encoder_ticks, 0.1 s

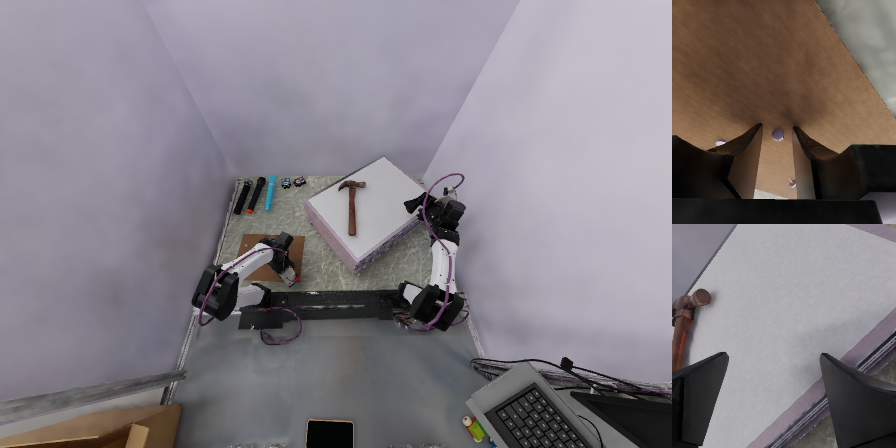R joints -24 62 51 -12 -31 21, 341 -351 252, 93 15 -33, -4 -85 -52, 87. L joints -26 71 34 -53 1 112, 173 252 19, -2 -2 -100, -67 74 0, 28. Camera -170 18 977, 51 -3 -86, -2 -100 3
1771,2755,2631,1909,1693,2286,87,1756,2861,2431,1445,2061,3325,28

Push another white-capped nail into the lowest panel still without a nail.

1771,2755,2631,1909,1693,2286,87,1758,2844,2449,1406,2061,3323,28
